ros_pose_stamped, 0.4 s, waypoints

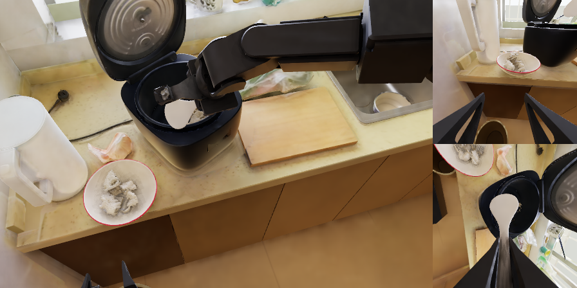R 535 -19 298, 45 14 -88, 89 8 46, 16. L 307 253 89, 97 7 -24, 7 -100 0, 70. Camera 113 71 773, 54 -15 -83, -27 -96 0
right_pose: {position: {x: 0.5355, y: -0.0186, z: 0.2979}, orientation: {x: 0.648, y: 0.723, z: 0.206, w: 0.124}}
right_gripper: {position: 0.0155}
left_pose: {position: {x: 0.3068, y: 0.2526, z: 0.0895}, orientation: {x: -0.787, y: -0.027, z: -0.616, w: 0.023}}
left_gripper: {position: 0.0698}

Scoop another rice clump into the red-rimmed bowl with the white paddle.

right_pose: {position: {x: 0.5783, y: -0.0333, z: 0.3222}, orientation: {x: 0.367, y: 0.891, z: 0.142, w: 0.226}}
right_gripper: {position: 0.0000}
left_pose: {position: {x: 0.3067, y: 0.2527, z: 0.0895}, orientation: {x: -0.787, y: -0.027, z: -0.616, w: 0.023}}
left_gripper: {position: 0.0704}
